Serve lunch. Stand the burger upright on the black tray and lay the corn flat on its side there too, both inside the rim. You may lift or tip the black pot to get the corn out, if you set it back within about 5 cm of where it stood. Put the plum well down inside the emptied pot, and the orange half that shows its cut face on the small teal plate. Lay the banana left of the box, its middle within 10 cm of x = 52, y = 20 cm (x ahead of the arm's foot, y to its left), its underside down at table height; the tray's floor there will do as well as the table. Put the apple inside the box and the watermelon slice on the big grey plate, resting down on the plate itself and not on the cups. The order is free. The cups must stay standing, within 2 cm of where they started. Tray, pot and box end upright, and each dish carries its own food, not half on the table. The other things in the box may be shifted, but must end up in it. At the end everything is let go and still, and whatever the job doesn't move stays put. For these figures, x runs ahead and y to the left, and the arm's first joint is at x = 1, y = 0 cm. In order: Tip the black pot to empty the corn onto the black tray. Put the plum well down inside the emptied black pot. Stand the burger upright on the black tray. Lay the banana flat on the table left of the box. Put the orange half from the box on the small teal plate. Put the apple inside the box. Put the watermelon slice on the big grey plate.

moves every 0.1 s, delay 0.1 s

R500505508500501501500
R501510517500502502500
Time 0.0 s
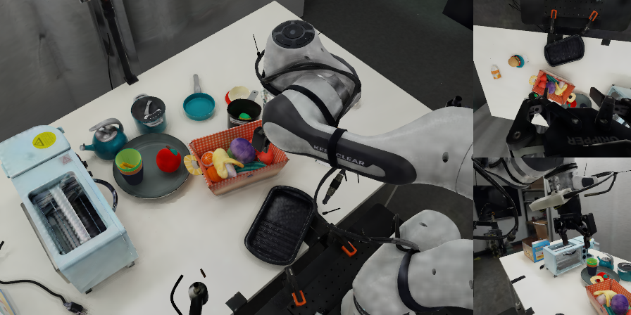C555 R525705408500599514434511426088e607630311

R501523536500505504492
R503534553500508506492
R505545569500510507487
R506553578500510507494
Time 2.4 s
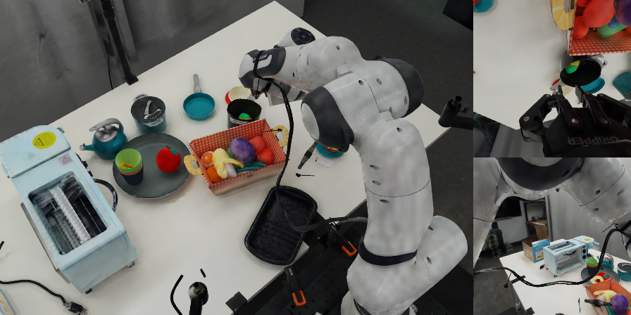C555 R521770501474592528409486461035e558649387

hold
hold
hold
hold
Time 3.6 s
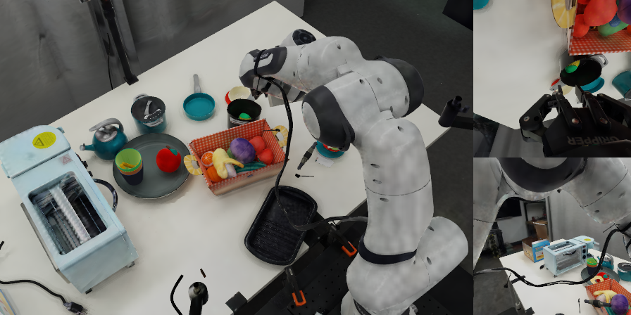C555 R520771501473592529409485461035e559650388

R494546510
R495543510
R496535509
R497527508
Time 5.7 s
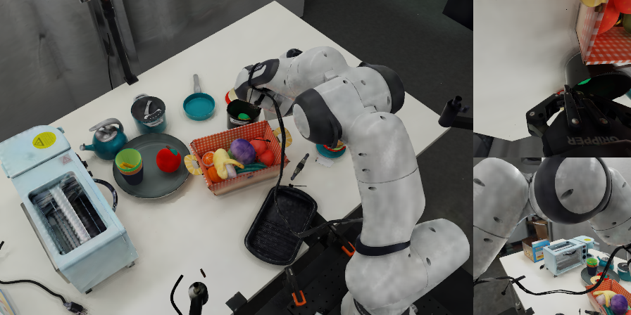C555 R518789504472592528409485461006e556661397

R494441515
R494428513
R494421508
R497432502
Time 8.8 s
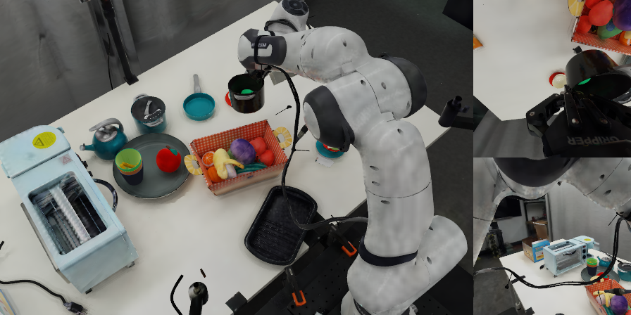C555 R519756504480596520420496440006e560647385

R510465458500463483494
R507471453502462483494
R506475450503462483494
R504480446504462483494
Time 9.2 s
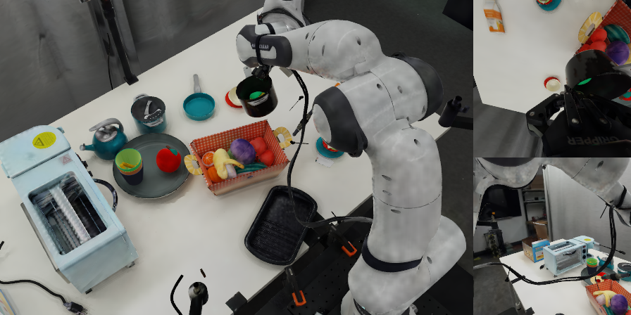C555 R522745495492598516447510416006e562640378

R504482442505462483494
R502486437507462484494
R501488435509461485494
R499492429511461487494
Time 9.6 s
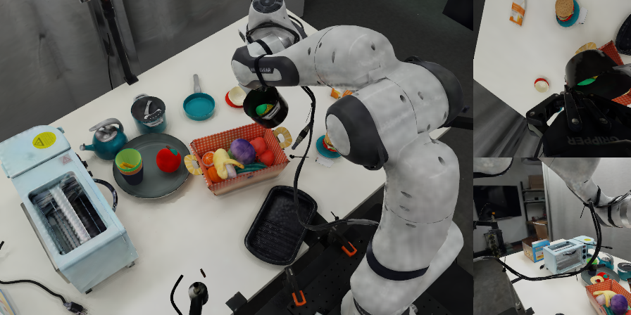C555 R522741481505598521485521404006e566633367

R498495424512461488494
R498497419513460489494
R498497415514460490494
R500499415515464492494
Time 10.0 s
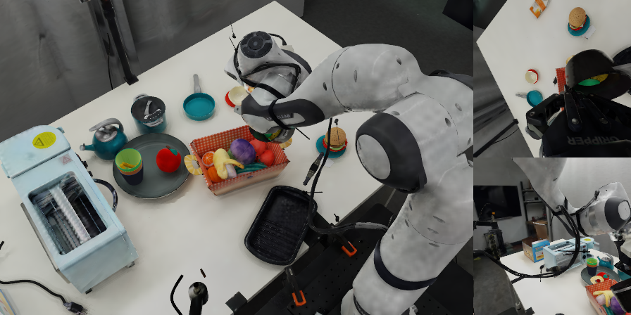C555 R520742462509593535527532409006e574627353

R502501417515468494494
R505506426515474495494
R509509436514479496494
R512514448514485496494
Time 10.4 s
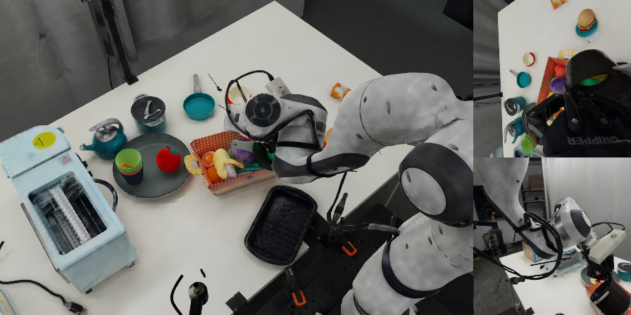C555 R519745438503586551559540429006e584624339

R513517457514489496494
R513522464514493496494
R513527468515495497494
R514532472516498496494
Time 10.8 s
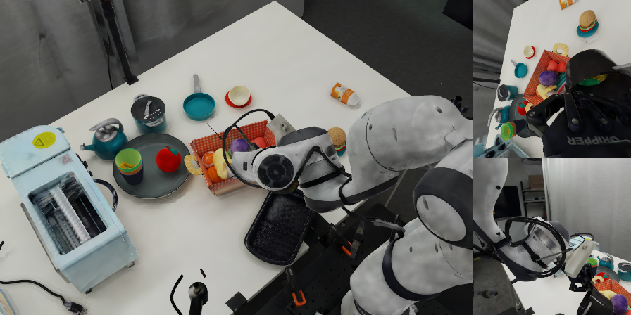C555 R522753423500578562570544444006e586624332

R515537475517501495494
R510538480518502495494
R503539482518501494494
R495536486518501494494
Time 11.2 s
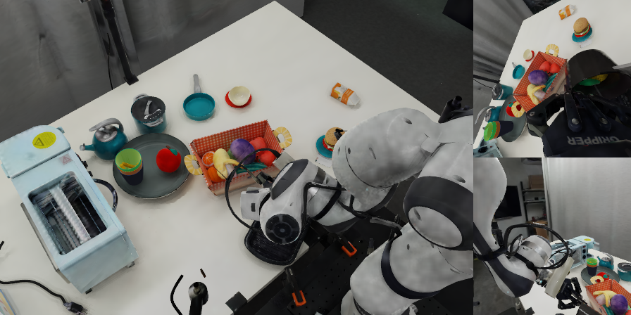C555 R529764414504566575574548453006e580624334

R490535488518501494494
R487531491517501494494
R484530492516501494494
R484526493514502495494
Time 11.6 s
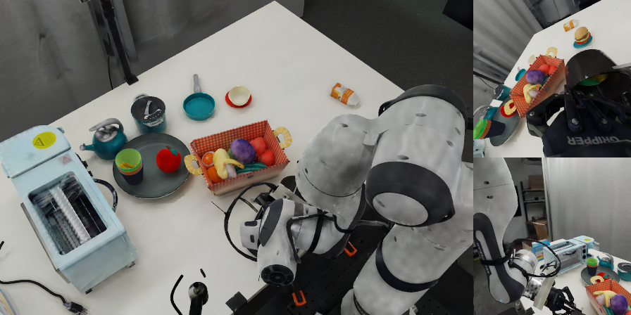C555 R529772409506550586578551465006e565628345

R486524493513503495494
R489520492512504495494
R491516492512505494494
R493513492511505494494
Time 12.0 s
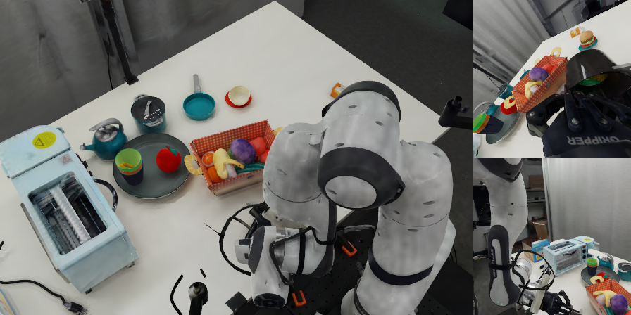C555 R526777407507537593581552473006e549636354

R494510492511505495494
R495508492511505495494
R497507492510505495494
R498506493510505495494
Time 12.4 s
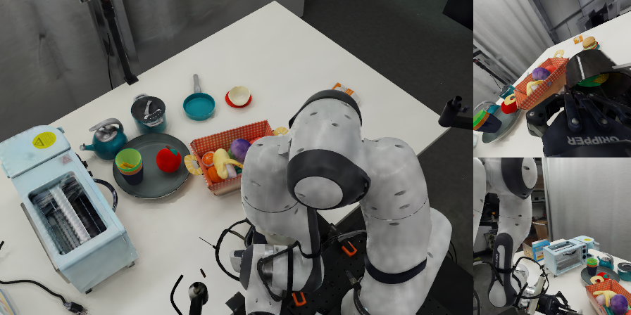C555 R524779405508526596584551479006e538644358

R498506493509505496494
R499505494508505496494
R500505495508505496494
R502504497506505497494
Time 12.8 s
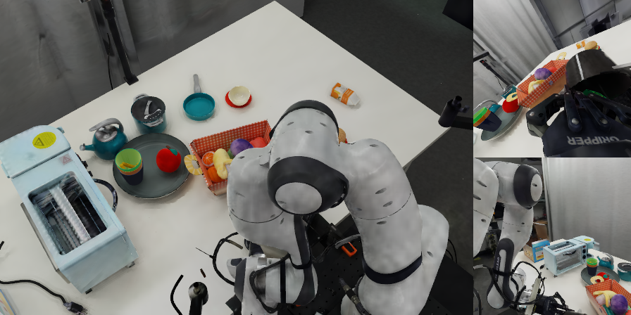C555 R523780403509518598585549483006e531650358

R503503498504505498494
R505502499503505499494
R505500500502505499494
R505499500502505499494
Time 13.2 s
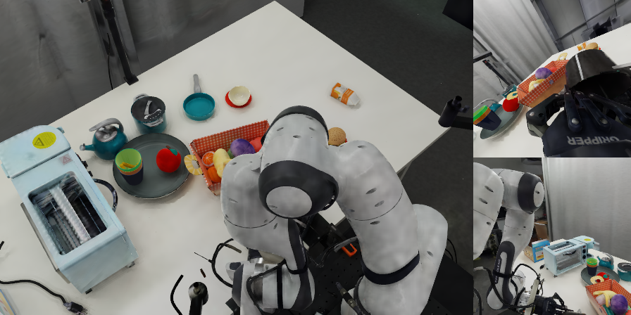C555 R522781402509515598586548485006e528653358

R504499500502505499494
R503500500501504499494
hold
hold
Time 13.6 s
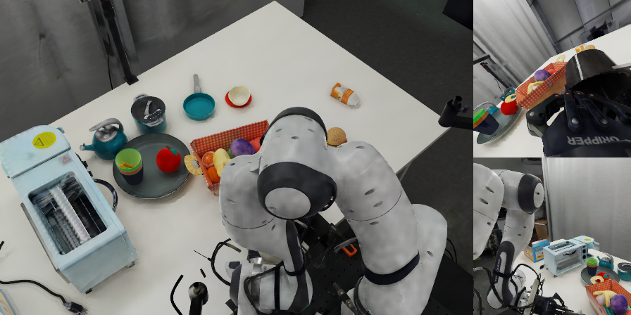C555 R523780402512514598586549482006e527654358

hold
hold
hold
hold
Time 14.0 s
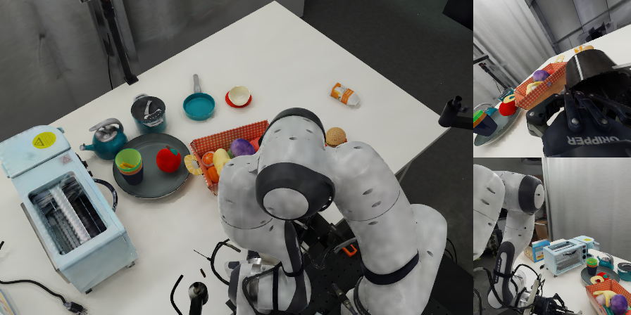C555 R524781402514514598586548481006e527653358

hold
R501493503496500502494
R502486506492500504494
R503477511486500506494
R505467515481499508494
R504456520480498509494
R503448523481496510494
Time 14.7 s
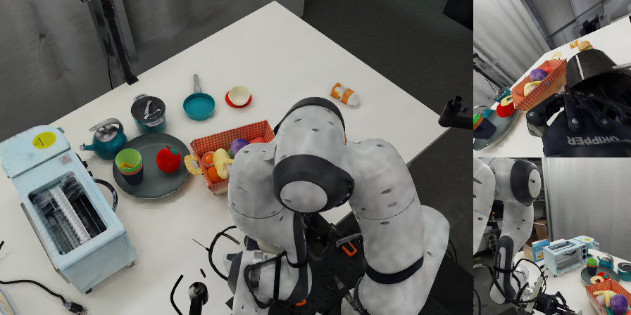C555 R523779404516526595582549472006e536645357

R501442526482495510494
R500440527482495510494
R499435531480495511494
R498432534479495512494
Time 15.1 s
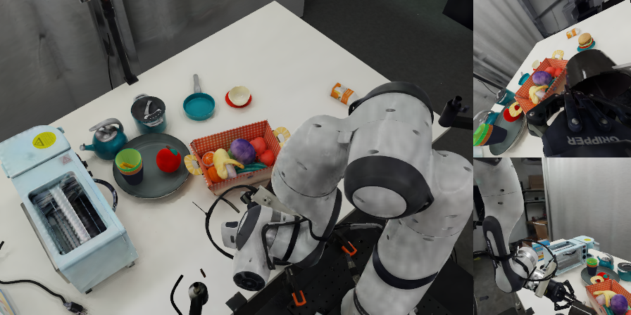C555 R521767412514547587577550461006e562629346

R499431541478498513494
R500433544477502513494
R499443548478507513494
R496454551479509513494
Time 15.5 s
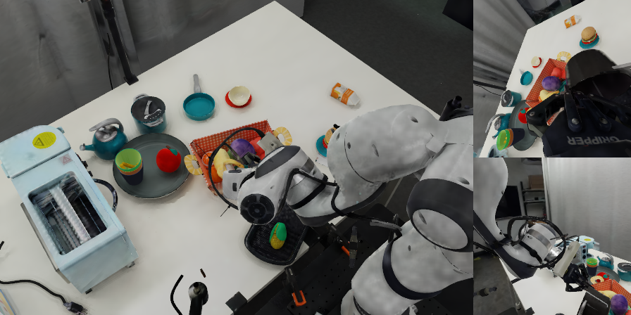C555 R520750424509568573570548447006e583624333

R497469557481514513494
R498481561481517512494
R500492568481523513494
R500500575481527513494
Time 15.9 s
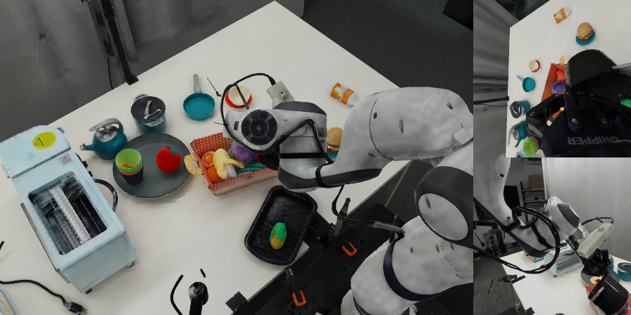C555 R521738440508582556552544427006e586624334

R502506579482530513494
R502508580483532513494
R501510578484533514494
R502510575485534514494
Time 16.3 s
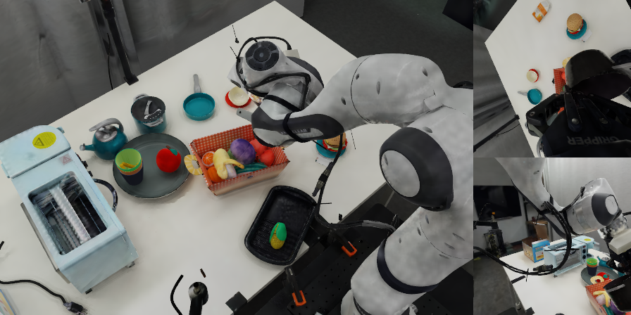C555 R522736460508593536519534408006e578626348

R502513571487534515494
R504515568488534516494
R504520563490535517494
R504523559491536517494
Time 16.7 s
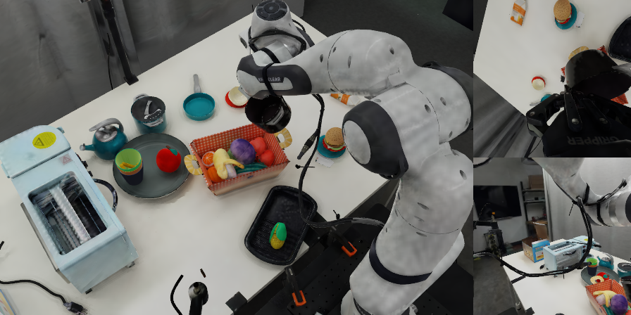C555 R522739477501598521481521404006e569631363

R502527554493537517494
R499530549494538518494
R496533545496539518494
R494535544498539518494
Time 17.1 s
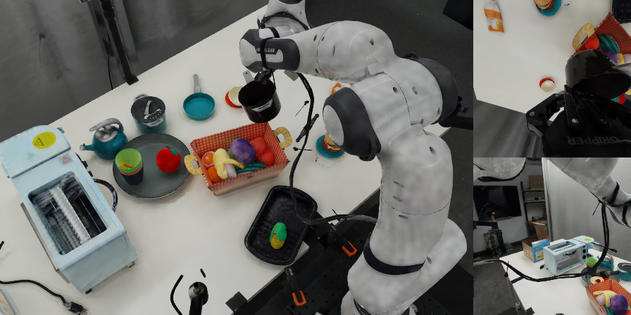C555 R522745491488598515445506417006e565638375

R491538543500539518494
R489541541501539518494
R490552535502534516494
R491561529503529513494
